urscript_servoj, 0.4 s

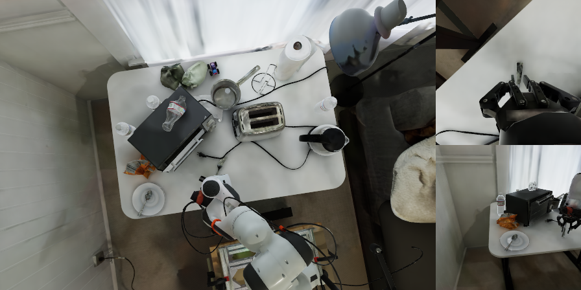R joints 13 20 12 -142 -13 161 77, 410 218 28, -3 -1 -100, 64 77 -2, 28. Camera 502 172 1474, 7 -2 -100, -20 -98 0
servoj([0.2278, 0.3491, 0.2109, -2.4867, -0.2219, 2.8119, 1.3393])
rq_move(172)

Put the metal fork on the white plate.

servoj([0.2485, 0.3486, 0.1877, -2.4987, -0.2541, 2.8553, 1.3783])
